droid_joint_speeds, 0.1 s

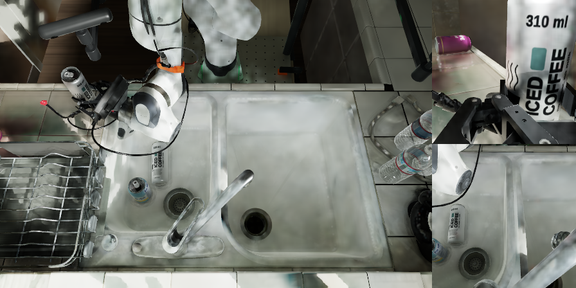R joints -28 12 -2 -149 -98 94 -19, 227 -437 58, -36 -93 -2, -93 36 0, 59. Camera 736 23 839, -41 -2 -91, -5 100 0

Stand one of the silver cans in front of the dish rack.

[0.00, 0.00, 0.00, 0.00, 0.00, 0.00, 0.00, 0.33]
